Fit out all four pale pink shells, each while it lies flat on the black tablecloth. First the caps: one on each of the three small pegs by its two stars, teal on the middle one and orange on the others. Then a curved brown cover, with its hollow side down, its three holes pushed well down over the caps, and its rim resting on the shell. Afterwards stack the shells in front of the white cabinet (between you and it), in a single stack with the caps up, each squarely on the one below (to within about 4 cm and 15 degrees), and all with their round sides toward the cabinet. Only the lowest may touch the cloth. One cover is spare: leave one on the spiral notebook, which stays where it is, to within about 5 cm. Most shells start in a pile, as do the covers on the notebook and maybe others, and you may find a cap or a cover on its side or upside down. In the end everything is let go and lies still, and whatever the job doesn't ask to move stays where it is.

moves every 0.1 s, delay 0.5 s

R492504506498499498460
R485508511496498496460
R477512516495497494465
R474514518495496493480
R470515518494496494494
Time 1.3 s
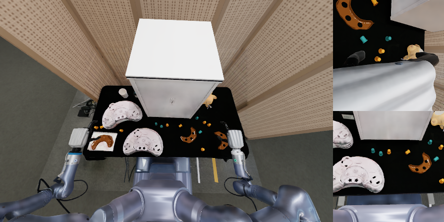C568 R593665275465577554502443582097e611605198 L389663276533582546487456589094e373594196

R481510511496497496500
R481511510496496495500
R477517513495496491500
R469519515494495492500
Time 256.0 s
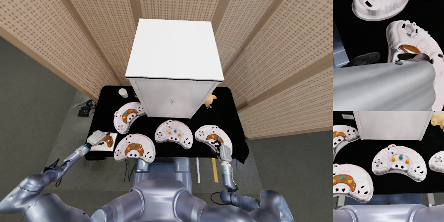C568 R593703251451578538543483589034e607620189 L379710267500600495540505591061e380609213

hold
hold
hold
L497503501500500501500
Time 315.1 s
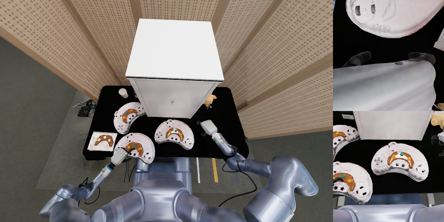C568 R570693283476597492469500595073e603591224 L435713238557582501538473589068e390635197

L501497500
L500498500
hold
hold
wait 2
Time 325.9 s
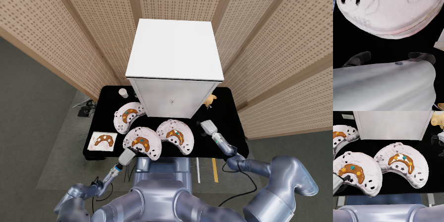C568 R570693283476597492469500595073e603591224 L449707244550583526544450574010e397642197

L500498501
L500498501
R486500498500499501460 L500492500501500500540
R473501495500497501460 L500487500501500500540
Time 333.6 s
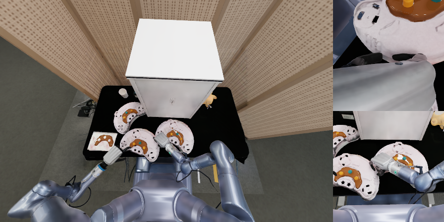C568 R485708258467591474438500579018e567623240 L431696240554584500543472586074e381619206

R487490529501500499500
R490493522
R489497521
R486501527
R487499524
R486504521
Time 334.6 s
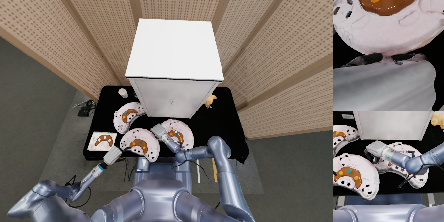C568 R478703275468591475439500579018e561617245 L431696240554584500543472586074e381619206

R491517513501499499500
R494521504
R494529501
R497527498
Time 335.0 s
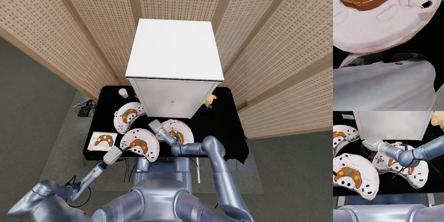C568 R473706284467591475439500579018e555619246 L431696240554584500543472586074e381619206

R498515496
R496508494
R495504492
R495501491
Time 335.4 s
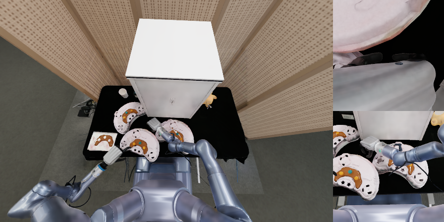C568 R469715289467591476439499579018e549625242 L431696240554584500543472586074e381619206

R494500492e494497502
R493500491e493497502
R494500490
R494500491
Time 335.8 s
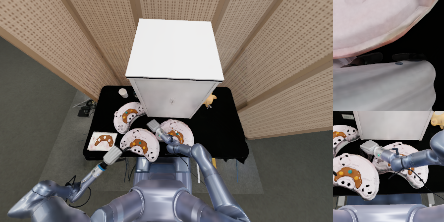C568 R468721287468592475438500578018e545631238 L431696240554584500543472586074e381619206

R496500494
R496500494
R495500494
R496500494
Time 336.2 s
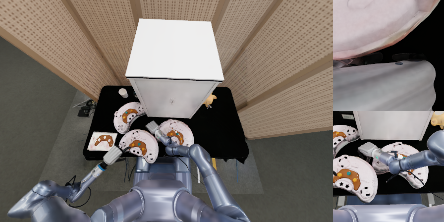C568 R466721284468592476438499579018e543630238 L431696240554584500543472586074e381619206

R496500495
R496500495e493497501
R497500496e494497502
R499501497
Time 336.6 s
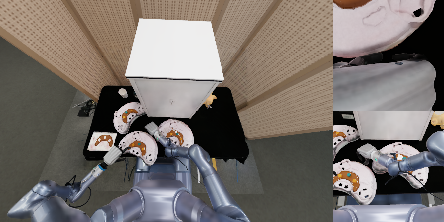C568 R464721282468592476438500579018e542631238 L431696240554584500543472586074e381619206

R500501498
R500501498
R500501498
R500501498
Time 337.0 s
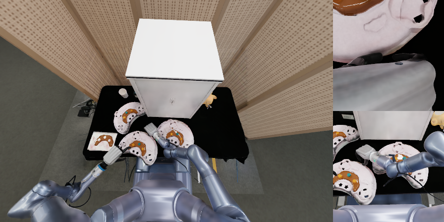C568 R463721280468592476439499579018e541630238 L431696240554584500543472586074e381619206

R500501498
R500501498
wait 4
R506487505500499500489
R512473511500499501489
R524461518503500504500
R533457517506500506500
R536468507506500505500
R535478500506500504500
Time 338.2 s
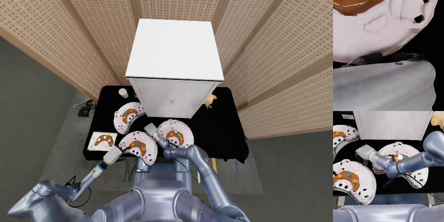C568 R463720279468591475438500578016e542629239 L431696240554584500543472586074e381619206

R532483496506500504500
R532486494507501504500
R533490490507501503500
R532493488506500503500
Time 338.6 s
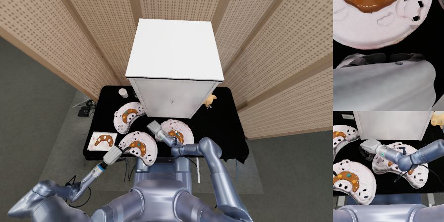C568 R472707281464590476436494576009e555620245 L431696240554584500543472586074e381619206

R532495487506501502500
R532497485507502501500
R530498484506501502500
R530499484506501502500
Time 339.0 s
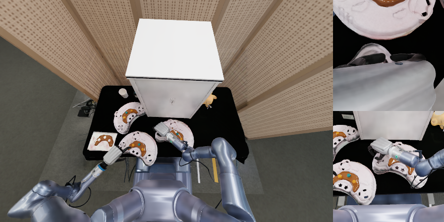C568 R485701277460590482435486575009e569619243 L431696240554584500543472586074e381619206

R531501484507502500500
R530502483507502500500
R529502482506502500500
R528503481506502499500
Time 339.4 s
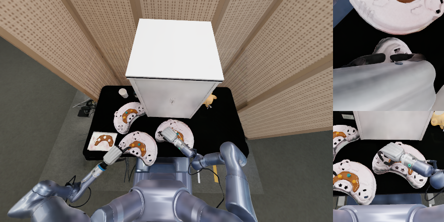C568 R497700268457590488436479574009e579621237 L431696240554584500543472586074e381619206

R528504481506502499500
R527505481506503499500
R527505480506503499500
R526505479506502499500
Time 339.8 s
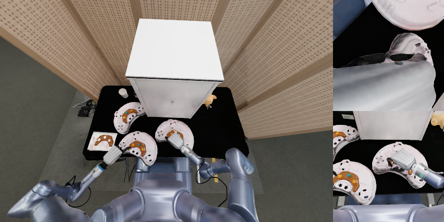C568 R509702260456590495437473573009e586624229 L431696240554584500543472586074e381619206

R527507480506503497500
R526507479505503497500
R525507479505503497500
R526509480506504496500
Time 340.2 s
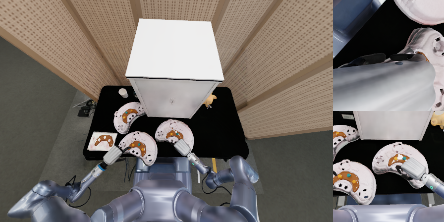C568 R520704250458591503438469573009e591628220 L431696240554584500543472586074e381619206

R526510480505505495500
R524510480505504495500
R515504489504502497500
R512506494503503496500
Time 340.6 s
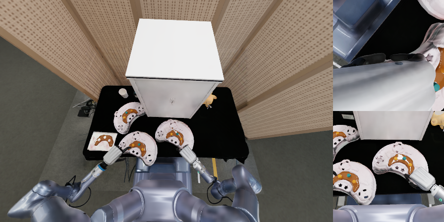C568 R530708240462592509439468573009e594632210 L431696240554584500543472586074e381619206

R513509495503504494500
R513510494503504495500
R510507496503503497500
R507507501502502497500
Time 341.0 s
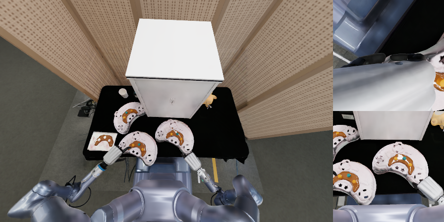C568 R539713232469594516441468574009e594636199 L431696240554584500543472586074e381619206

R504507504
R503506506501502499500
R503505505
R503505505502501498500
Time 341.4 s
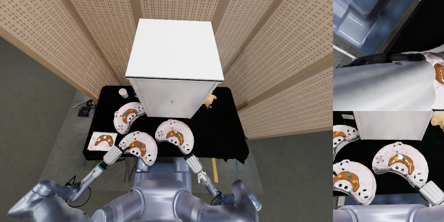C568 R544717228476595519442470575009e593638193 L431696240554584500543472586074e381619206

R503505505502501498500
R503505505
R503502504
R503499504
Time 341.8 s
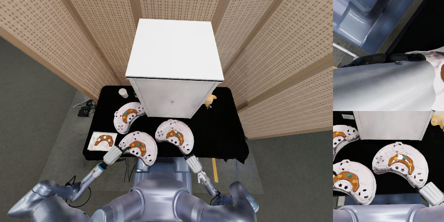C568 R544720229478595520442471576009e591640191 L431696240554584500543472586074e381619206

R502498503
R502498503
R502498503
R502498503
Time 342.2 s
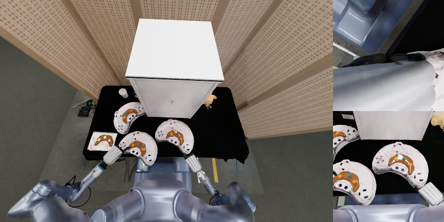C568 R545723229479596520443471577009e589642190 L431696240554584500543472586074e381619206

R502498502
R501499501
hold
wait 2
R510500505500501499500
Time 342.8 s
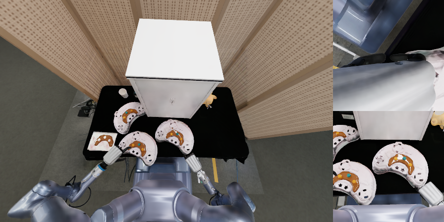C568 R545722230479596521443471577009e589642190 L431696240554584500543472586074e381619206

R520500510
R518499512
R508498512
R503497510
R504497510
R505496511
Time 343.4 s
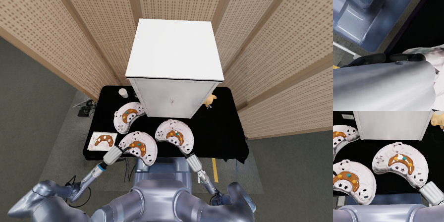C568 R547722231480596521443471577009e589641191 L431696240554584500543472586074e381619206

R505496511
R506496511
R505497510
R504497509
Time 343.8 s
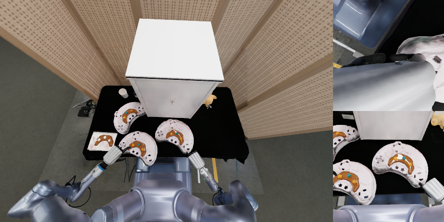C568 R551721235481596522443471577009e591640193 L431696240554584500543472586074e381619206

R503497508
R503498507
R503498506
R503498506
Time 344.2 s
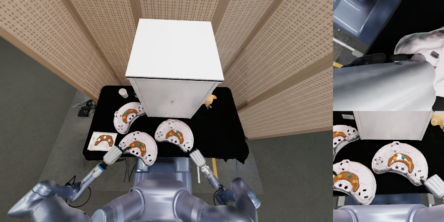C568 R553720239481596522443471577009e593638196 L431696240554584500543472586074e381619206

R503497508
R502499505
R501500502
hold
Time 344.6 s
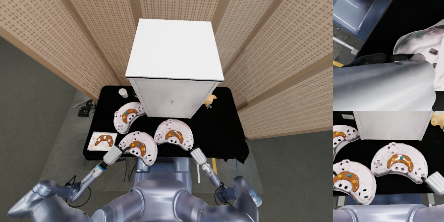C568 R555719242481596522443471577009e594637198 L431696240554584500543472586075e381619206

hold
hold
R501497494499501503500
R502494488499503505500
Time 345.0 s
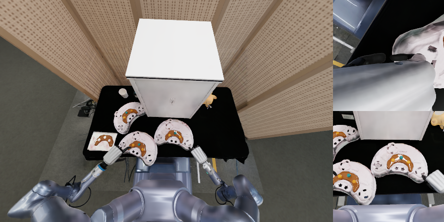C568 R556718244481596522443471577008e594636199 L431696240554584500543472586075e381619206

R498481486499505506500
R492469486499506508500
R494478492499504506500
R499493497
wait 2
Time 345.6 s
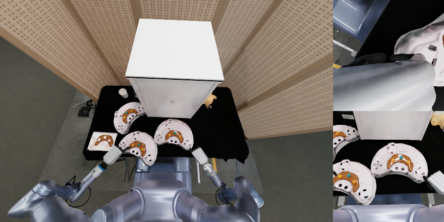C568 R556716241477595522447469579008e595635198 L431696240554584500543472586075e381619206

hold
hold
R487497507500502503540
R474494514500504507540
